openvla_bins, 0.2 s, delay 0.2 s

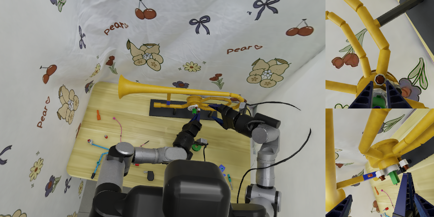R 242 15 1137, -59 -36 72, 33 71 63, 80. L 187 35 1231, 49 -65 58, -51 33 80, 19. Camera 1292, 1 -41 -91

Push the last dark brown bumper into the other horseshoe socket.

128 128 128 128 128 128 195 128 128 128 128 128 127 0
